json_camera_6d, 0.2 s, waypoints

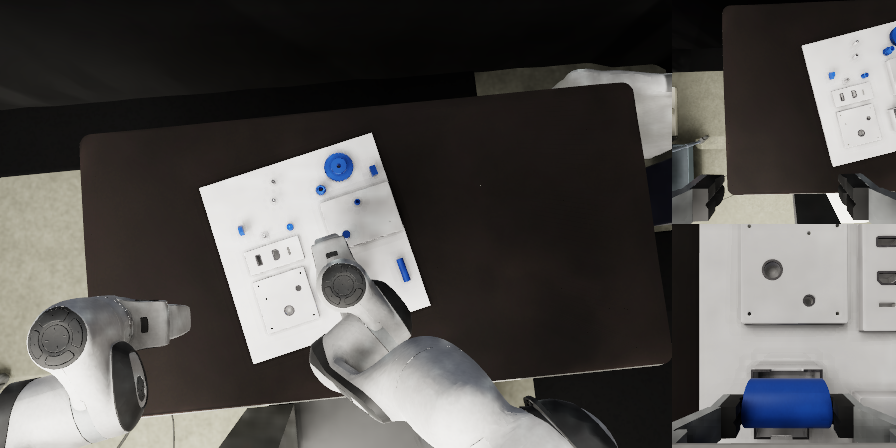R 10 124 1217, 0 11 99, -32 -94 10, 57. L -324 155 982, -2 9 100, 100 -7 2, 78. Camera 1285, 0 -10 -99
{"right": {"position": [0.010, 0.124, 1.217], "rotation": [-0.949, 0.313, -0.038, -0.315, -0.944, 0.100], "gripper": 0.057}, "left": {"position": [-0.324, 0.155, 0.982], "rotation": [-0.073, -0.994, 0.085, 0.997, -0.071, 0.024], "gripper": 0.078}}

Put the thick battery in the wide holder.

{"right": {"position": [0.010, 0.122, 1.222], "rotation": [-0.950, 0.311, -0.037, -0.313, -0.945, 0.099], "gripper": 0.047}, "left": {"position": [-0.324, 0.155, 0.982], "rotation": [-0.072, -0.994, 0.085, 0.997, -0.070, 0.024], "gripper": 0.078}}
